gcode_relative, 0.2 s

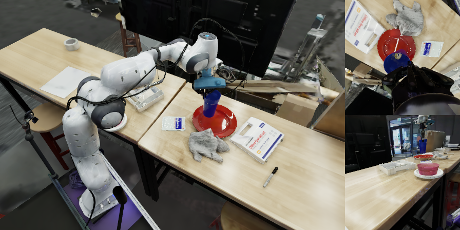R 622 -97 201, 6 -5 -100, -72 69 -8, 5. Camera -23 -547 959, 44 47 -76, 73 -68 0

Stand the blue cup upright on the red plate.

G91 G1 X2.3 Y-6.4 Z-4.4 A0.0 B0.1 C-0.8 S0.0
